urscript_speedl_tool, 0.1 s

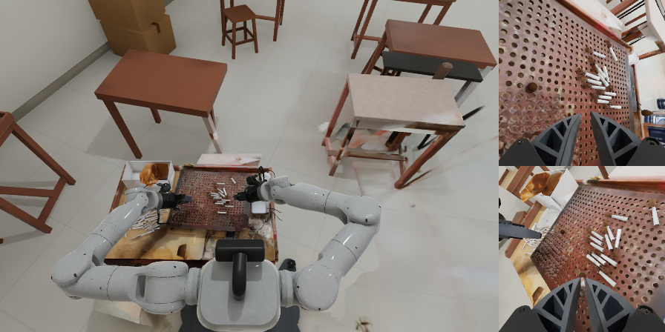R -37 1074 544, -73 65 20, 64 56 53, 6. L -255 1114 552, 64 67 37, 73 -68 -3, 21. Camera 1255, 2 83 56, 100 -2 0

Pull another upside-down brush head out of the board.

speedl(in_tool([-0.007, 0.054, -0.008, -0.57, -0.39, -0.10]), a=5) # right
rq_move(255) # right
speedl(in_tool([0.028, -0.075, 0.022, 0.65, 0.02, 0.29]), a=5) # left
rq_move(193) # left
